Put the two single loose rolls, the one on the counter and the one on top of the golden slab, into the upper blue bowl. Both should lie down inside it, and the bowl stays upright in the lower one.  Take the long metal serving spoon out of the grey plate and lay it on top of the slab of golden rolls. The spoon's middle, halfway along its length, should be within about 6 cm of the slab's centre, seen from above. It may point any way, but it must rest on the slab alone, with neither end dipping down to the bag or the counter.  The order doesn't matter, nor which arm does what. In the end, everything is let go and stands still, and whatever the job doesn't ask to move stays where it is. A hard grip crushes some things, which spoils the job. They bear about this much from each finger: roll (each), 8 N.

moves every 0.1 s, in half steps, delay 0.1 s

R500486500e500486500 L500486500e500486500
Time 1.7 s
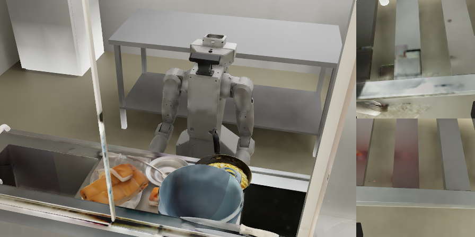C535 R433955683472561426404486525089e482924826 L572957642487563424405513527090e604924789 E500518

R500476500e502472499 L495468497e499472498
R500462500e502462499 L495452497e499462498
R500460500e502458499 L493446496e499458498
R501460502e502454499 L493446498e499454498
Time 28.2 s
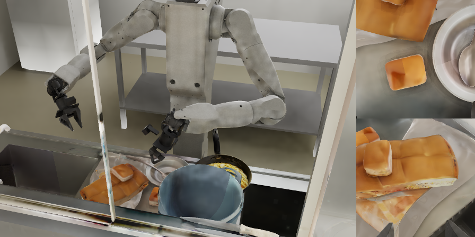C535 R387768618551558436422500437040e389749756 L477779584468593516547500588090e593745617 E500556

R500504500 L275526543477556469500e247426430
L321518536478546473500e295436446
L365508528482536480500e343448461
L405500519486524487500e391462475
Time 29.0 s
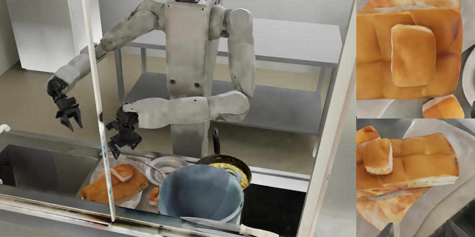C535 R387769618552558437422500437040e389749757 L440782592487598513571501570090e553734606 E500556

L505506494
L501504498
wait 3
L495522504498502501500
L491542505
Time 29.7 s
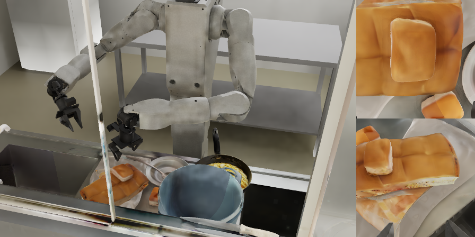C535 R387769618552558437422500437040e389749757 L441783591487598513571500571090e554734606 E500556

R500504500 L484570511499502498500
L481592520501504498500e474528520
L480592524e477530521
L487578520
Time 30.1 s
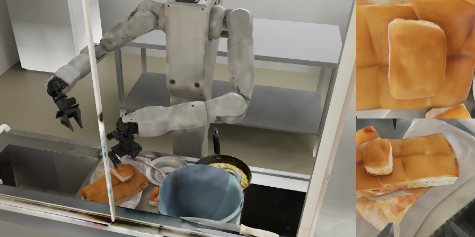C535 R387769618552558437422500437040e389749757 L440794590488599511571501570090e552737608 E500556

L489564512
L492560509
L491552511
L491548513
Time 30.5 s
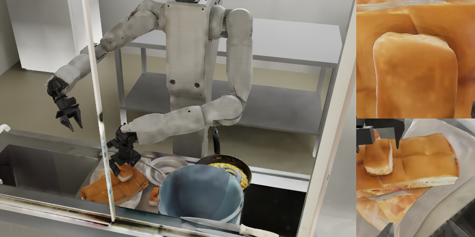C535 R387769618552558437422500437040e389749757 L438808593488599512572500570090e549742612 E500556

L495530510500502500466
L496514507500502500466
L497506503498500501480
L496504501
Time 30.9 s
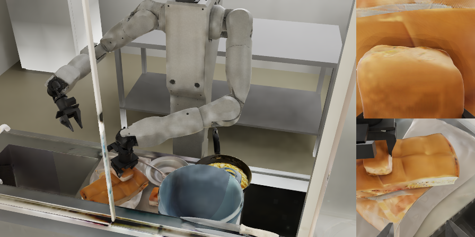C535 R387769618552558437422500437040e389749757 L438812594489599513572499569057e548744614 E500556

L496504501
L498504501
L498504501
L498504501
L498504501
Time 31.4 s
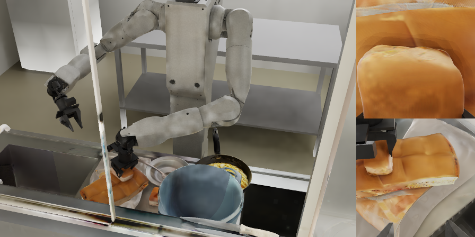C535 R387769618552558437422500437040e389749757 L437812594488599512572500569057e548744614 E500556

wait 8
L501474502
L501446502
L499410498
L497384490
L501396483
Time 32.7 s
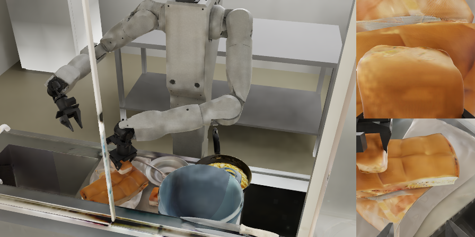C535 R387769618552558437422500437040e389749757 L436801597489599513573499569057e548741611 E500556

L502420485
L504462493
L506492498
L506504498
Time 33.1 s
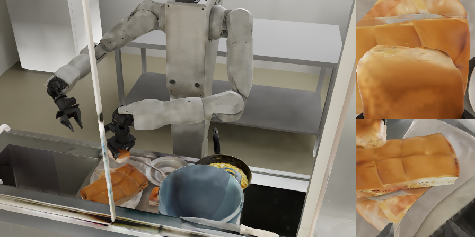C535 R387769618552558437422500437040e389749757 L435787595487599511572501569057e549734607 E500556

L506506498
L506506498
L506504498
L502504499
hold
